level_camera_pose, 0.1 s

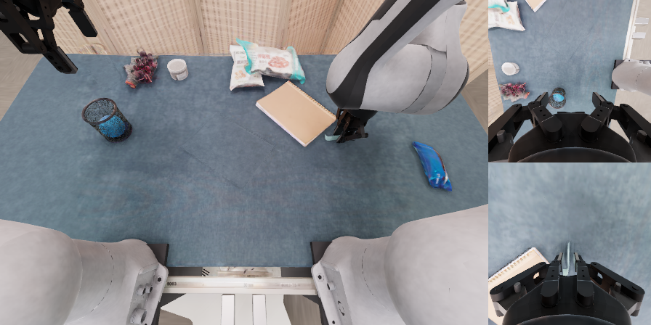R 275 484 328, -1 100 -4, 10 -4 -99, 21. L -258 207 300, 0 100 -3, 1 -3 -100, 85. Camera 511, 0 90 44, 100 0 0
R569621332499600496510496401021 L436552325500600497501497400085

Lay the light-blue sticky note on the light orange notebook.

R568621332499600496511496401021
